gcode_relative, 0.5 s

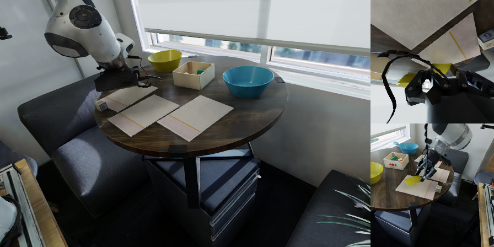R 548 132 54, 36 48 -80, -80 60 0, 59. Camera 232 -584 382, 51 62 -60, 71 -69 -11

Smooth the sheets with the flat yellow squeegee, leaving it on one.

G91 G1 X0.7 Y3.5 Z-15.3 A0.2 B-0.5 C0.9 S18.7
